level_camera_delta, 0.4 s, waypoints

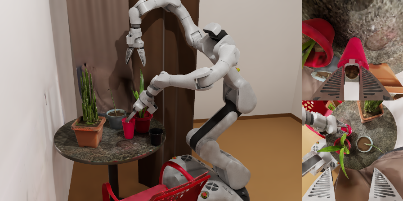R -106 441 1935, -2 100 1, -92 -2 40, 119. L -145 760 1735, -57 78 24, -30 8 -95, 44. Camera 895, 0 34 94, 100 0 0

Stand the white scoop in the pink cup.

L499501499500499500510
